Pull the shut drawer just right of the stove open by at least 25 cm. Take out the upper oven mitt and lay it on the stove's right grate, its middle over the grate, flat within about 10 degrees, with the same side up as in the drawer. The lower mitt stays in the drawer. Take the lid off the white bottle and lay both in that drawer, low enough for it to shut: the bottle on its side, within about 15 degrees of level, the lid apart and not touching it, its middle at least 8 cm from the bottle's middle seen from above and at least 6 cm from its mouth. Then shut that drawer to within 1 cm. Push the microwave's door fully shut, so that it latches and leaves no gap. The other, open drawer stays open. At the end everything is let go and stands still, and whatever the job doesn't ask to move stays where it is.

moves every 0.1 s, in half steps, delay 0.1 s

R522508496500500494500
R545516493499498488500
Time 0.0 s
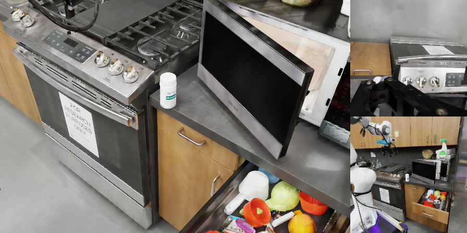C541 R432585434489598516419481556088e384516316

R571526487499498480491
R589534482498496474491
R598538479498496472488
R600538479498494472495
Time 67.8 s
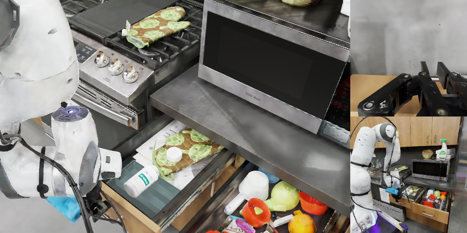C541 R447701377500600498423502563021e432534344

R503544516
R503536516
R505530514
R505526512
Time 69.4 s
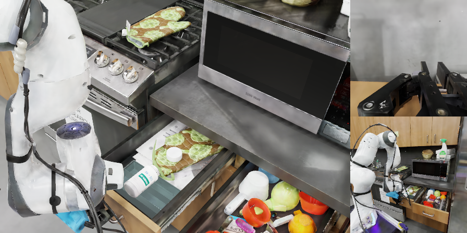C541 R447711379501600500423501564021e432544360

hold
hold
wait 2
R511498515
R522496530502500498500
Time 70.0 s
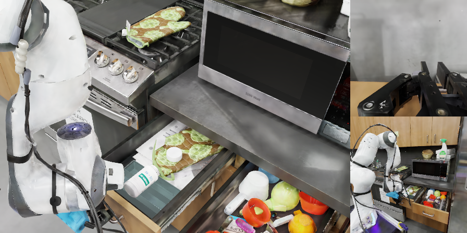C541 R448711379501600500423500564021e433544360

R541498551504500496500e521502479
R556498560504500494500
R569498577507498492500
R580500590509496491500
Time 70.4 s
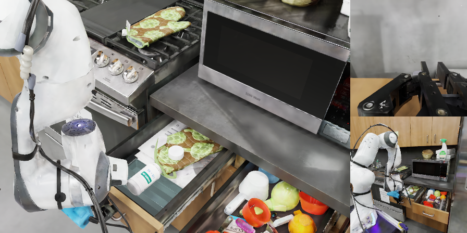C541 R451711384501600502424500565021e434545359

R586500594511496491500
R586500596511496491500
R586500594509496493500
R584500592509496493500
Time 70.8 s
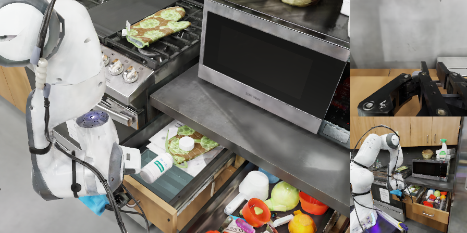C541 R460711395505600506424500566021e438547358

R584500592509496493500
R582500592509496491500
R582500592509496491500
R582500592509494491500
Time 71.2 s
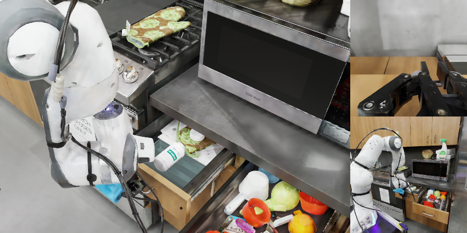C541 R469711407508599511425499566021e442551357

R582500592509494491500
R584500592509496491500
R584500592511496491500
R584502592511496491500
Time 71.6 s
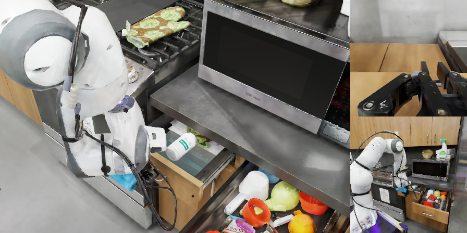C541 R479711418513598515424500565021e444555359

R584502592511496489500e519548517
R584502592511496489500e517550519
R584502592511496489500
R584500594511496489500
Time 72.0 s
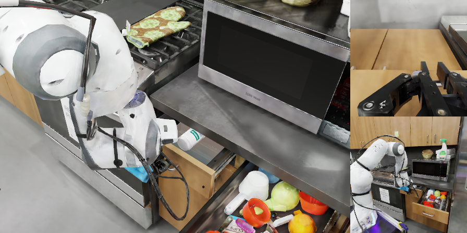C541 R488712429517597520424499565021e446561361

R584500596511496489500
R584500596511496489500
R584500596511496489500
R584500596511496489500
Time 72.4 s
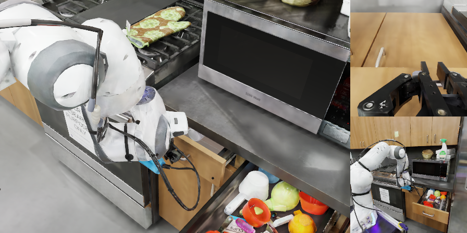C541 R498712440521594526424499565021e448568364

R576500585509496491500
R567500575507496492500
R556500562504498494500
R549498551502498494500
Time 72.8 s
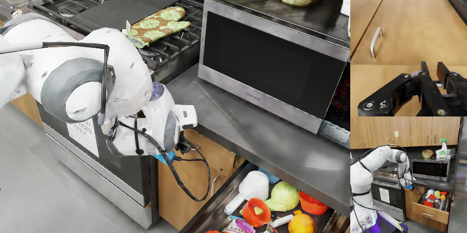C541 R506712450525592530424500565021e450575365

R538498537
R528496526
R521494517
R515494511
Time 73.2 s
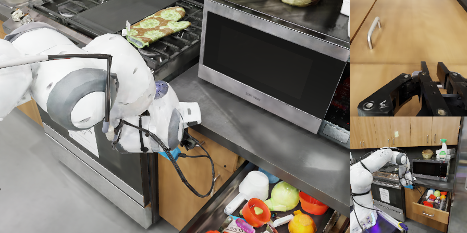C541 R510713455526591531424500565021e451579366

R513492509
R513492509
R499486490
R482478473
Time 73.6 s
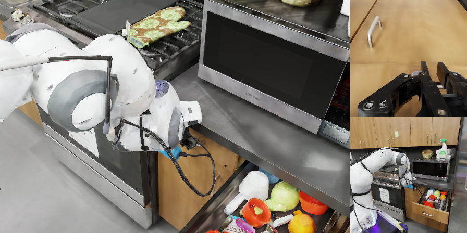C541 R510713455526592530424501565021e451579366

R467452454502498500515
R452426437502498500515
R449386428498500500540
R447356426496500502538
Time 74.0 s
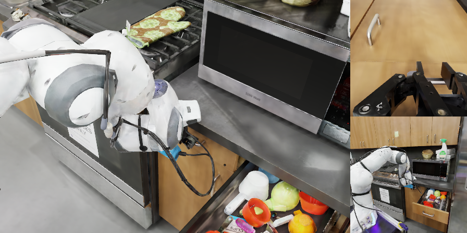C541 R509709454526591533423499564034e450575365

R454380435496502502540
R456396437496502502540e461380455
R454420437494502504535
R456450445494502506526
